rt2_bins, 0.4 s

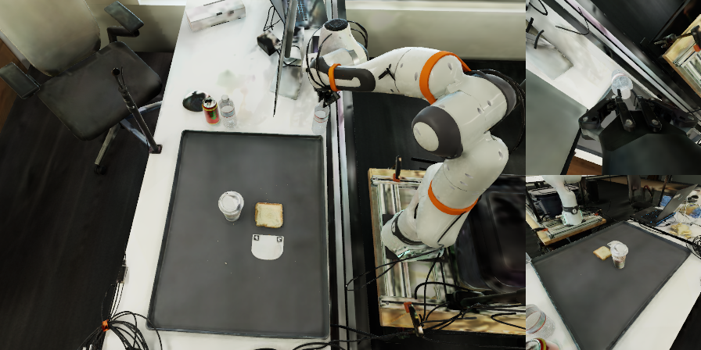R 305 -448 237, -5 1 -100, -61 79 4, 26. Camera 473 392 1272, 3 -45 -89, -100 -6 -1

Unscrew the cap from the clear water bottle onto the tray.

0 156 182 126 128 129 37 211
